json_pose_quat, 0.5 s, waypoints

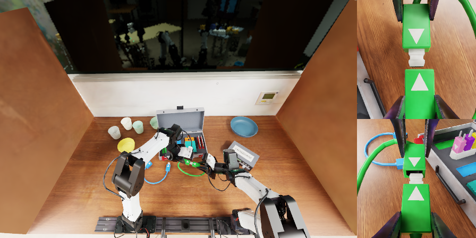R 259 -80 121, 30 85 -44, 94 -33 2, 24. L 287 6 130, -17 -49 -86, -94 33 0, 24. Camera -75 20 878, 68 2 -74, 1 -100 -2
{"right": {"position": [0.259, -0.080, 0.121], "rotation": [0.301, -0.687, -0.495, -0.438], "gripper": 0.024}, "left": {"position": [0.287, 0.006, 0.130], "rotation": [0.218, 0.556, -0.787, 0.155], "gripper": 0.024}}

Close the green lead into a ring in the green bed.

{"right": {"position": [0.258, -0.080, 0.119], "rotation": [0.303, -0.687, -0.496, -0.436], "gripper": 0.000}, "left": {"rotation": [0.215, 0.556, -0.787, 0.156], "gripper": 0.000}}
